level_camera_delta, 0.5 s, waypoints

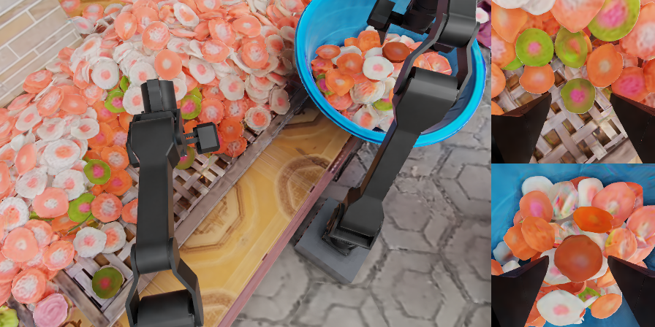R 365 558 546, 6 99 12, 88 1 -47, 74. L -158 637 317, -9 92 39, 97 0 23, 74. Camera 696, 0 92 40, 100 0 0

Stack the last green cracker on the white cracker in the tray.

R500483499502500499499 L499536498494501499501
